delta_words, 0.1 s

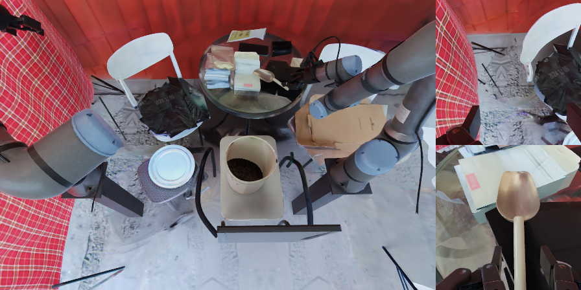R 313 907 766, -62 70 35, 50 1 87, 43. L -638 565 689, 0 87 49, 100 0 -1, 87. Camera 1004, -1 90 43, 100 1 0

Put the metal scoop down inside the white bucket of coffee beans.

R left 6 down 5 away 3 tipaway 0 close 1 L open 1
